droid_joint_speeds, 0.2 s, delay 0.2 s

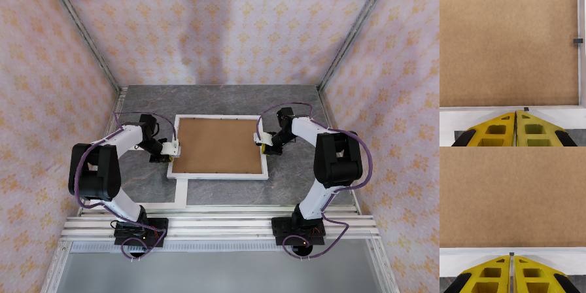R joints 6 104 65 -47 -24 -81, 320 -203 43, 2 42 -91, 100 -4 0, 0. L joints 0 96 57 -49 24 89, 281 218 50, 0 -41 -91, -100 5 -3, 0. Camera -112 3 852, 49 0 -87, 0 -100 0

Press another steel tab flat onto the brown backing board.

[0.00, -0.03, -0.03, 0.01, 0.00, 0.00, 1.00, 0.00, 0.01, -0.02, 0.03, 0.00, 0.00, 1.00]
